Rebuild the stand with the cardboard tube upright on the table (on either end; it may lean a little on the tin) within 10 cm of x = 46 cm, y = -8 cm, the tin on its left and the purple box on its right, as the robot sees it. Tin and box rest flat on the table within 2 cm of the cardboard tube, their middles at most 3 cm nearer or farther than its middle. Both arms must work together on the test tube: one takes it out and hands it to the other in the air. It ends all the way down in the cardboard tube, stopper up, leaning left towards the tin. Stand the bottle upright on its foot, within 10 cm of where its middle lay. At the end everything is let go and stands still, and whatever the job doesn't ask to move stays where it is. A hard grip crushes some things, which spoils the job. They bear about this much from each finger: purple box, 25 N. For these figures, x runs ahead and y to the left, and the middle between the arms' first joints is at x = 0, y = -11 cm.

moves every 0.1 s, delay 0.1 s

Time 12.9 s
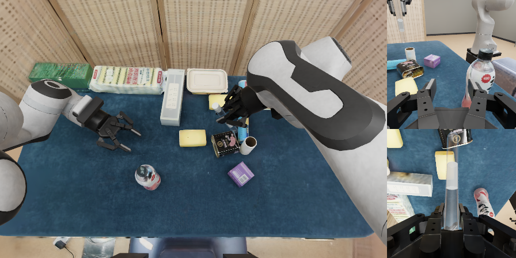C567 R526645325443582499501500400020e561545216 L459664313585531457457493410050e422567253

L565424512509481530500
L568430504508481527500
L570435501508481526500
L570440500507482525500
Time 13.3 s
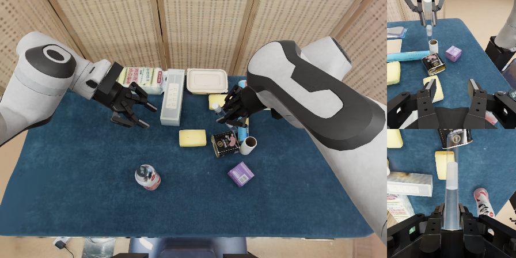C567 R526645325443582499501500400020e561545216 L477641323575561475474493404050e434550232

L569449498507484525500
L567457497506485524500
L566470496506487521500
L565479497505488518500
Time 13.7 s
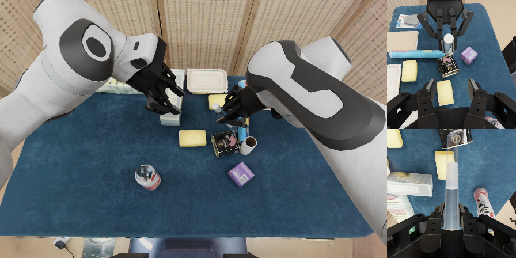C567 R526645325443582499501500400020e561545216 L499625326559580491490497401050e441545217

L551489498503491513500
L538495499502493509500
L519500500501495505500
L506502502500496503500
